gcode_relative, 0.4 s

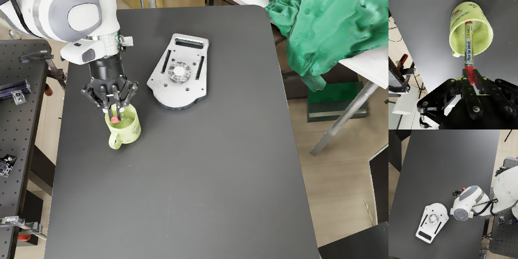R 410 -30 158, 1 -50 -87, 100 4 -1, 16. Camera 577 -449 910, 3 44 -90, 100 -6 1

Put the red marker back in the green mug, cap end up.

G91 G1 X-0.8 Y9.9 Z-31.7 A-1.8 B-0.2 C0.1 S3.8
